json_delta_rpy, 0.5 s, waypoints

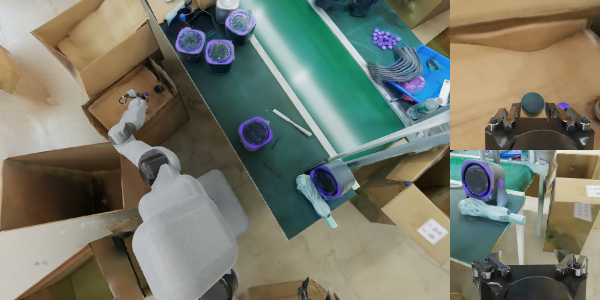R 291 -445 161, 74 31 -60, 38 -92 -1, 88. L -23 901 -309, 3 68 -74, 100 -4 0, 37. Camera 134 -4 1133, 11 19 -97, 87 -50 0

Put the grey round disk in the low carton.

{"left": {"position": {"x": -1.1, "y": -1.8, "z": -9.2}, "rotation": {"roll": -0.1, "pitch": 0.1, "yaw": 0.3}, "grip": 0.59}}
